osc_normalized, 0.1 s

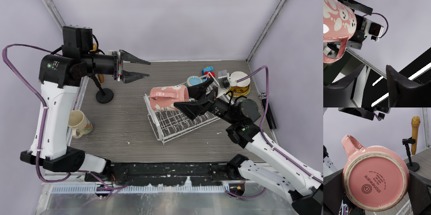R 194 -42 389, 38 86 33, 90 -27 -34, 86. L 227 71 492, 19 -93 -32, 61 -14 78, 33. Camera -113 16 856, 49 2 -87, -1 -100 -2

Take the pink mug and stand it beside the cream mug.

[0.002, 0.009, 0.019, 0.031, -0.003, -0.009, -0.35, -0.001, -0.005, 0.007, -0.003, 0.004, -0.002, 0.23]
